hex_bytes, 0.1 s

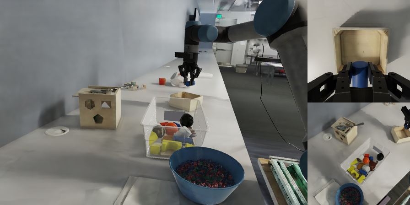R 197 212 1108, 2 100 2, -75 0 66, 26. Camera 350, 1 29 96, 100 -5 0

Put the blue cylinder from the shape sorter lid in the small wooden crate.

8018017FA800800800FFF
